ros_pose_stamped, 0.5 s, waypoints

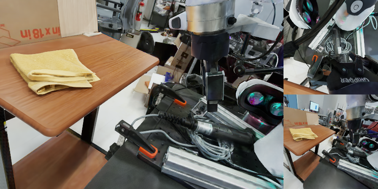R 205 4 82, -42 -15 -89, -33 94 0, 74. Camera 222 436 279, 28 -81 -52, -84 -47 28
pose: {position: {x: 0.2049, y: 0.0042, z: 0.0824}, orientation: {x: 0.163, y: -0.960, z: 0.038, w: 0.226}}
gripper: {position: 0.0743}

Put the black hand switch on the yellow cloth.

pose: {position: {x: 0.1716, y: -0.0086, z: 0.0144}, orientation: {x: 0.166, y: -0.958, z: 0.038, w: 0.230}}
gripper: {position: 0.0737}
